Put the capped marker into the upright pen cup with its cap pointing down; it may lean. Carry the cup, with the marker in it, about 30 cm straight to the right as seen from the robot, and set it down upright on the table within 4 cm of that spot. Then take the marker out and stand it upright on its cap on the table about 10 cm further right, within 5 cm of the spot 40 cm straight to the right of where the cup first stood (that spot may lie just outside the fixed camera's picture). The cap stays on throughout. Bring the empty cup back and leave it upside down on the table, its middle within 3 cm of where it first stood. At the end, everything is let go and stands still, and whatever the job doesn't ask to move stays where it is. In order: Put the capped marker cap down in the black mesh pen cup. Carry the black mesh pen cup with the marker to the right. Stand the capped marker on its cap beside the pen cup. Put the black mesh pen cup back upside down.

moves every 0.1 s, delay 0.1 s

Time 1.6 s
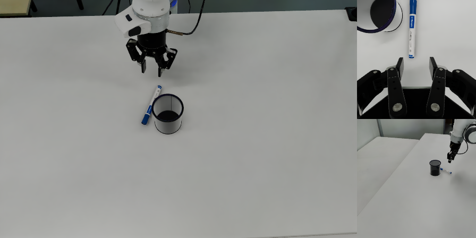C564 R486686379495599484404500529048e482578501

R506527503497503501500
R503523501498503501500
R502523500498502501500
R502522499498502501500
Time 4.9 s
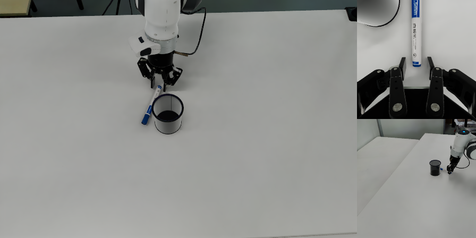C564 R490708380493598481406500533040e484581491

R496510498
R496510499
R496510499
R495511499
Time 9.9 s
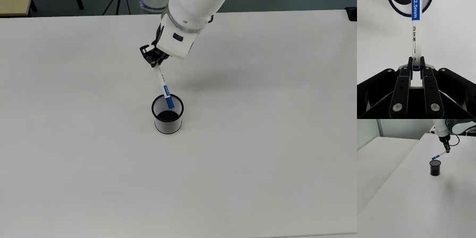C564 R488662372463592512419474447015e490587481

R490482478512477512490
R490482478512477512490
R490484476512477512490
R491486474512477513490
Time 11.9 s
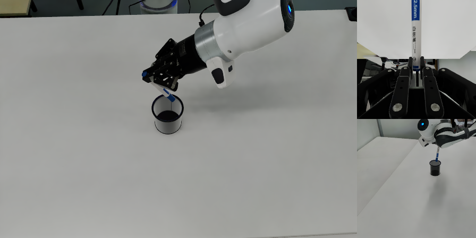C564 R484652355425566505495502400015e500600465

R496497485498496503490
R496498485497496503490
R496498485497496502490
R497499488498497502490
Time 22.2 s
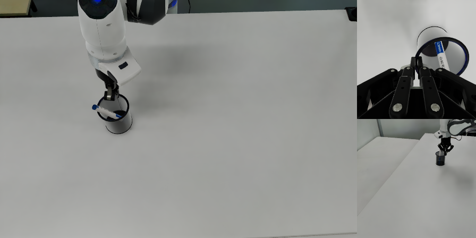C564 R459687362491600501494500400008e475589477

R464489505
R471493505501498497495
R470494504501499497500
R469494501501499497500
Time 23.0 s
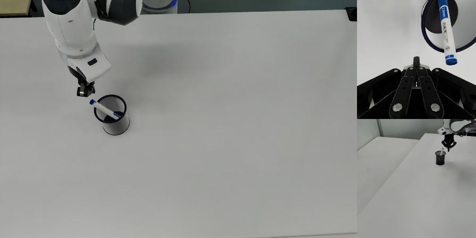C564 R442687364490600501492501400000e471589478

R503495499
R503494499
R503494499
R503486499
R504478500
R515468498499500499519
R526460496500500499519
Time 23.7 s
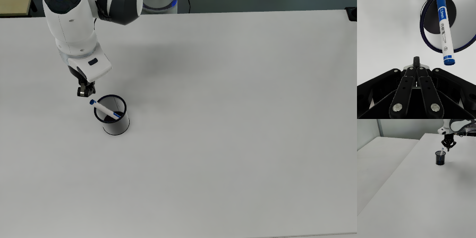C564 R442685364490599500493499400000e471589478

R533469497501500498536
R535480497501500497523
R530492499502500497517
R525497500502501497505
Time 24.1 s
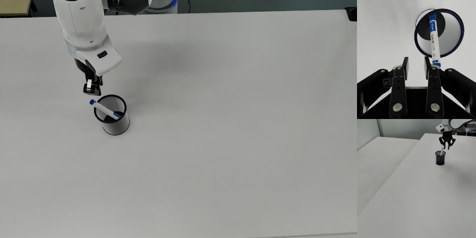C564 R450678361490599498494498400034e473588479

R520498501502501497500
R518499501502501497500
R515502501502501497500
R513504501502501497500
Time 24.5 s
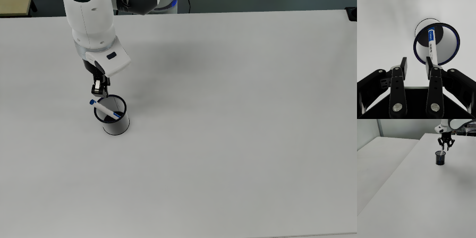C564 R454678360490599498493497400036e474588479

R512506501502501497500
R511506501502501497500
R510504501501500497500
R509502500
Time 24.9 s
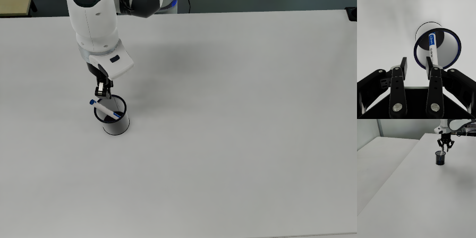C564 R456680361491600499493499400036e475588478

R508500500
R507499500
R507498500
R507499500
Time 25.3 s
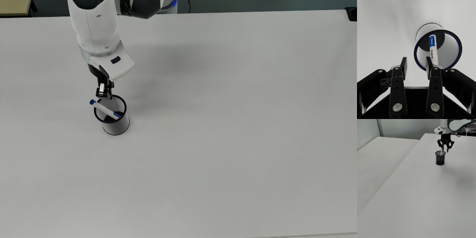C564 R456681361491600500493499400036e475588478

R506498500
R503498500
R501498501
hold
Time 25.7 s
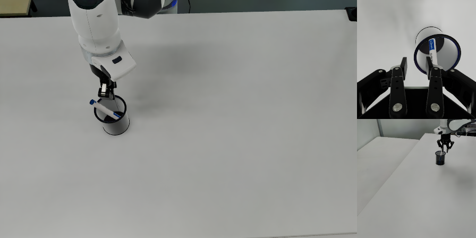C564 R458681360493600499493499400036e475588478

R499498501
R499498501
R499498501
R499498501
R499498501
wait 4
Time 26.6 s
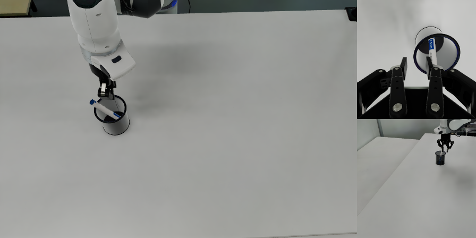C564 R458681360493600499493499400036e475588478

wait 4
R500503500
R500506500
R499514500501501500500
R499522501
R498529501
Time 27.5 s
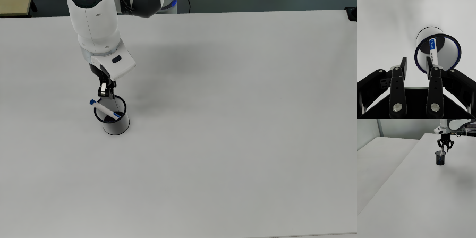C564 R458681361493600500493500400036e474588478

R498533500501500500500
R498529498
R498524496
R498517496
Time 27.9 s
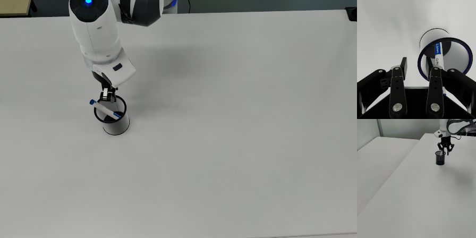C564 R458688362494600503493503400036e474590476

R498511496
R498508496498500501464
R498507496498500501464
R498507496498500501464
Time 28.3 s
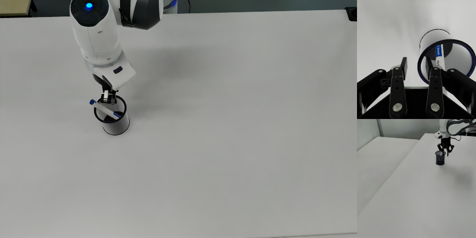C564 R458690362494600503493503400028e474590475

R498507496498500501481
R498507497498500501492
R498507499499500501492
R498507500500500501492
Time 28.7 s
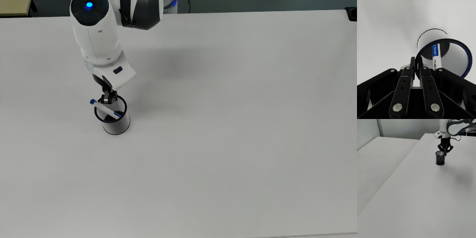C564 R457690361494600502493501400009e474590475

R498507501
R498507501
R498507501
R498507501
R498502501
R498496501
R491488501
R484479502
R470478503500499501492
R459477505500498501492
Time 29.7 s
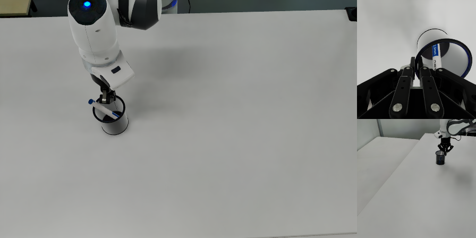C564 R455689361494600501493501400009e473590475

R459480506
R457484507501497500492
R458486506502497500492
R457488506502497500492
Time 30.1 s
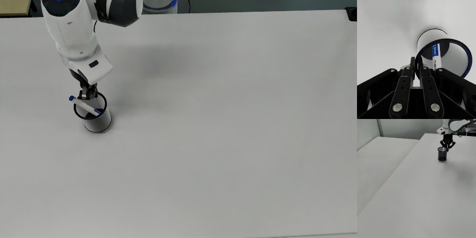C564 R442686362493600500495500400009e470590476

R456490505502497499492
R455493503502497499492
R466495501502497499492
R476501499502498499492
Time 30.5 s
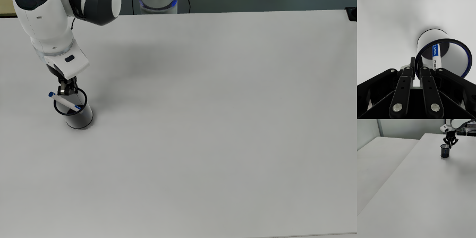C564 R428686365492600500497500400009e467590477

R485506497
R493509496
R496512495
R498509493
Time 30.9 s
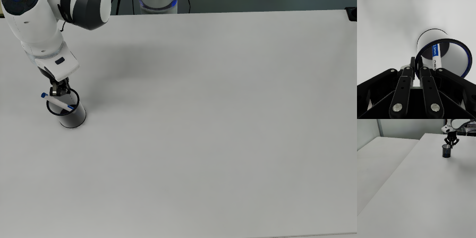C564 R423689366492600502498502400009e465591476

R499509494
R500509494
R500509494
R500509494
R500509494
R500509495500500499528
R500508495500500499528
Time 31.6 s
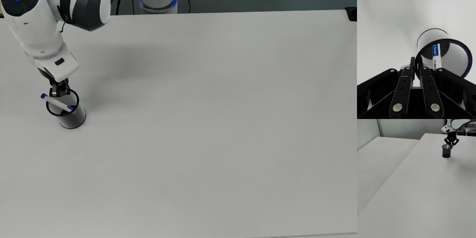C564 R422689366492600501499501400009e465592475

R500508495500500499528
R500506495500500499517
R500500496
R500495496
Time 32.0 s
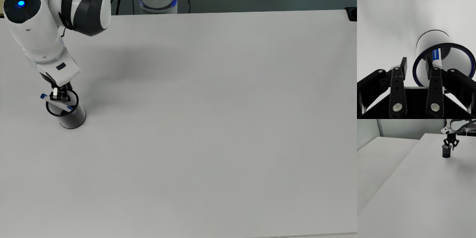C564 R422693365492600502499502400036e464593474

R500492497
R500494498
R501496501
R501499502
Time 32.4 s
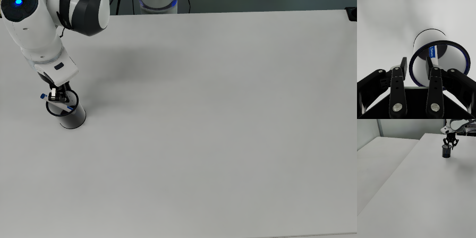C564 R422692364493600500499500400036e464593474

R501500503
R501500503
R501492503
R501483502
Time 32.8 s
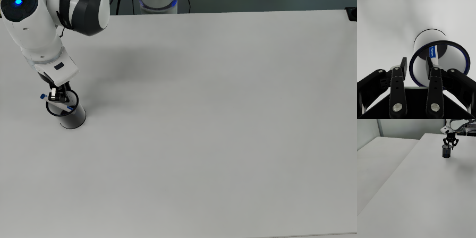C564 R422692364493600501499501400036e464593473

R497468498500500501500
R493455494500500502500
R487459489500500505520
R482469486500500507520
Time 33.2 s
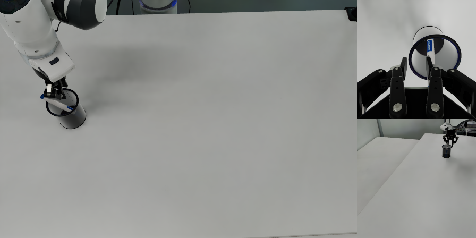C564 R421684363492600501499501400036e465593474

R480482485500499508519
R479492485501499508507
R480497486502500508500
R483500489502500507500
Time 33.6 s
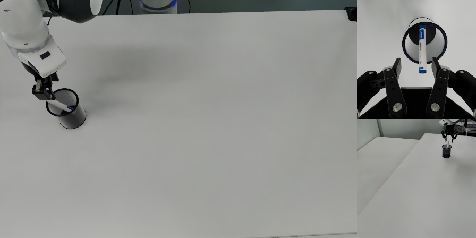C564 R418676359488599500499500400056e465594472

R484500490501500507500
R485500491501500506500
R484500492501501507500
R484500492501501507500
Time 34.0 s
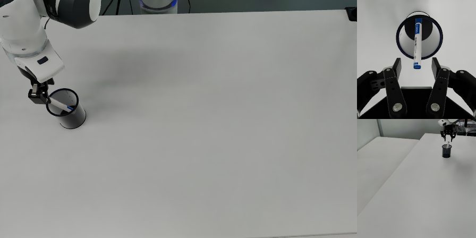C564 R416676357485599500500500400056e464596470

R484500492501501507500
R486500493501501506500
R489500495501502505500
R490500497501502504500
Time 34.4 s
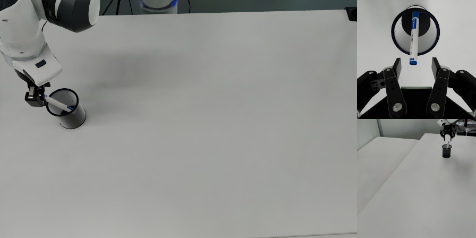C564 R414676355483599500501500400056e464597468

R491500498501502504500
R492500499501502504500
R492500500501502504500
R494500500501502504500
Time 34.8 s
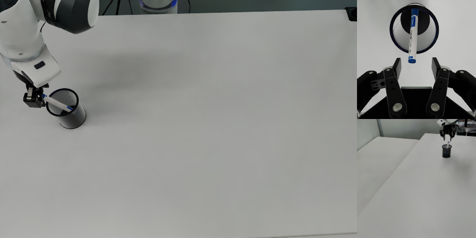C564 R412676354482598501501501400056e464598467

R496500499
R499500499
hold
hold
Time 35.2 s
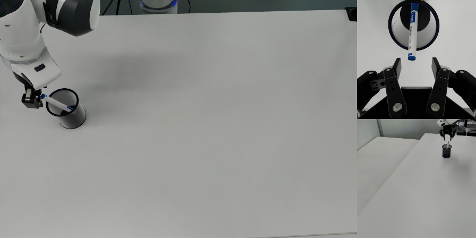C564 R411676354479598502499501400056e464599467

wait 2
R500504502
R500507503
R500515506499501499500
R500522509
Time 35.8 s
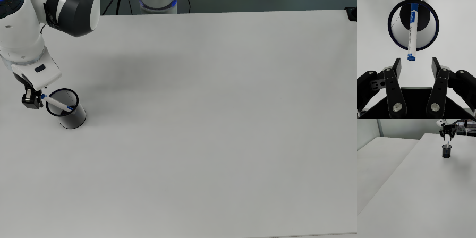C564 R411677354479598502499502400056e464599467

R499523510499502499500
R498521509
R498514506
R499508504497500500500
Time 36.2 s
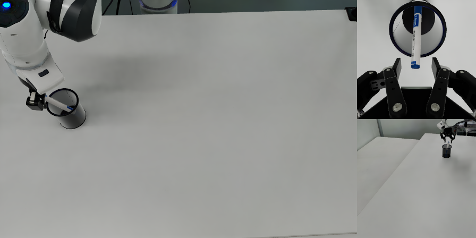C564 R411682356480598504497503400056e463599466

R499504503497500500500
R499502503497500500500
R499502503
R499501503
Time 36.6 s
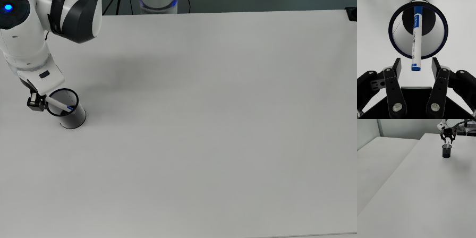C564 R411683356480598503496503400056e463599467

R499501504498500500460
R501500505499500500460
R502499505499500500460
R502500503500500500461
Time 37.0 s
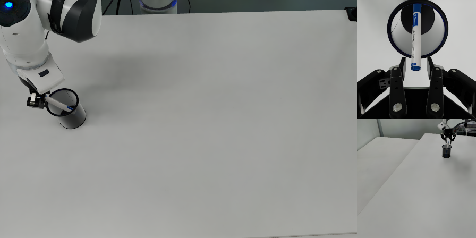C564 R411684356479598502497501400039e463598468

R501500502500500500477
R500501500500500500484
R500501499500500500484
R500501498500500500484
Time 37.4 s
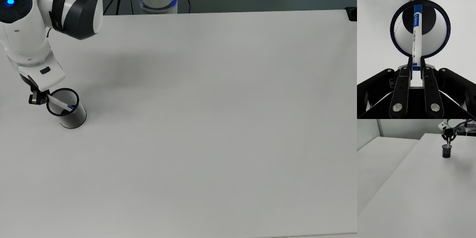C564 R411683358479598501497500400016e464597469

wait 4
R497494498
R495487498500500502490
R492468498500501505490
R490450498501502509490
R495433499502502513490
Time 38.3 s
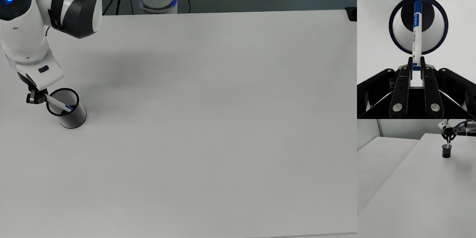C564 R410682357478598500497500400016e464597469

R502424501503503516490
R504425501503503518490
R503428501503504519490
R485446500503505521490
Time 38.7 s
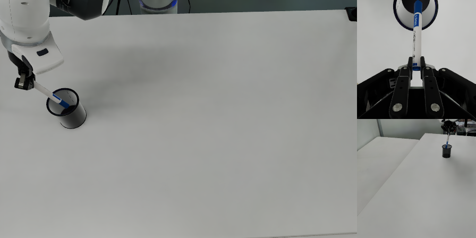C564 R410660356462592501495499400016e468594471

R469462499503505522490
R469480500503505516490
R466501498503504515490
R465515496503504515490
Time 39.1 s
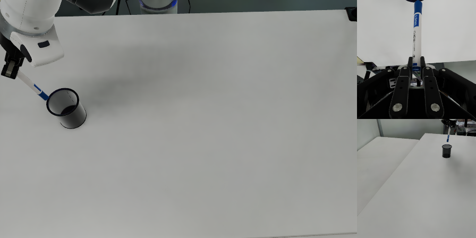C564 R403648357445584504492499400016e471594470

R472516494502503512490
R482528493502502510490
R490535495501502508490
R495539496501501507490
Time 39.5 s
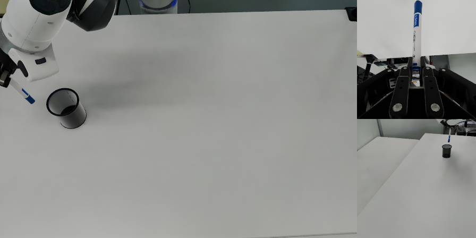C564 R396654356437577508489501401016e470597467

R497539498501501506490
R498534499500501505490
R498528499500500505490
R498522499500500504490
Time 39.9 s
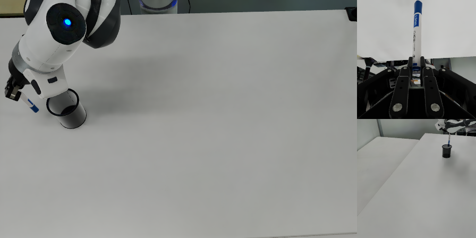C564 R395666356433574509488501401016e470599465

R498517499500500503490
R498513499500500503490
R497510499500500503490
R497509499500500503490
